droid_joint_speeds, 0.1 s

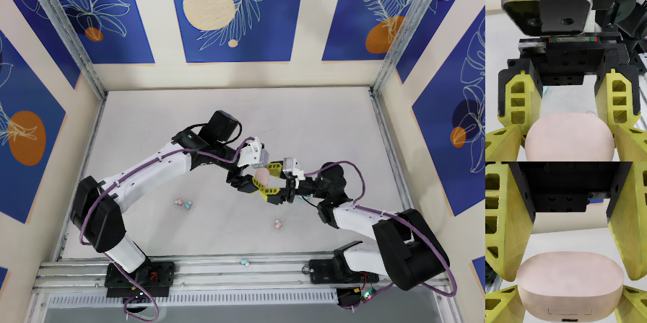R joints 22 72 16 56 -58 2, 214 -65 201, 17 99 0, 99 -17 -2, 58. L joints -43 93 79 -38 44 42, 216 -61 228, -15 -81 -57, -98 18 1, 63. Camera -179 -9 961, 52 0 -86, -2 -100 -1

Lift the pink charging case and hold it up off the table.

[0.00, 0.00, 0.00, 0.02, 0.00, 0.00, 0.81, -0.01, 0.02, 0.06, -0.07, -0.04, 0.02, 0.22]
